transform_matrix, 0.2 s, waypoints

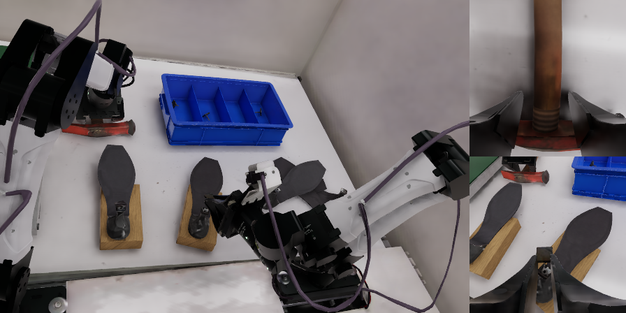R 131 -60 134, 93 35 -15, 34 -94 -7, 15. L 465 144 19, 60 7 -80, 10 -99 -1, 52. Camera -267 192 715, 61 -39 -69, -25 -92 30
right matrix: 0.166 0.342 0.925 0.131 -0.015 -0.937 0.349 -0.060 0.986 -0.072 -0.150 0.134; gripper: 0.015
left matrix: 0.797 0.103 0.596 0.465 0.075 -0.995 0.072 0.144 0.600 -0.013 -0.800 0.019; gripper: 0.052

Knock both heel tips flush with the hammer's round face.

right matrix: 0.166 0.343 0.925 0.128 -0.008 -0.937 0.349 -0.059 0.986 -0.065 -0.153 0.124; gripper: 0.000
